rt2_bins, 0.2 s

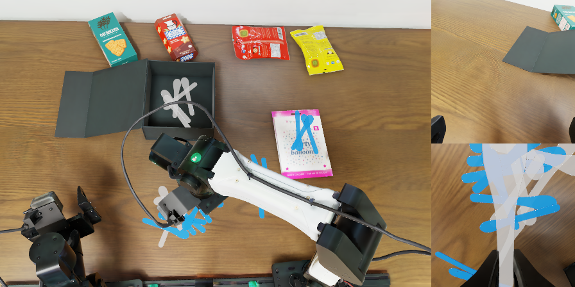R 198 1 118, -1 -2 -100, 82 57 -2, 11. L 211 304 135, 89 25 -39, 30 -95 8, 90. Camera 31 45 924, 33 -10 -94, -11 -99 7

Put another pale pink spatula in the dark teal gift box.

0 128 128 128 128 128 128 255 128 128 128 128 128 128 0
